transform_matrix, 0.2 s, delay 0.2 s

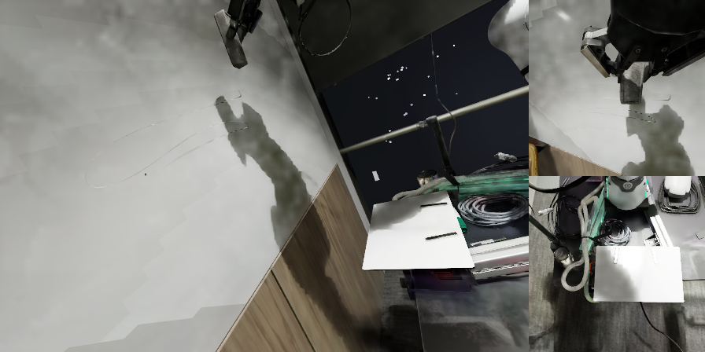R 529 60 689, 80 25 -54, 30 -95 0, 50. Camera 238 599 437, 60 -78 -17, -76 -48 -45
matrix: 0.518 0.301 0.801 0.529 0.167 -0.954 0.250 0.060 0.839 0.004 -0.544 0.689; gripper: 0.050

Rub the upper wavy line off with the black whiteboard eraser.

matrix: 0.478 0.460 0.748 0.500 0.256 -0.888 0.383 0.070 0.840 0.008 -0.543 0.628; gripper: 0.010
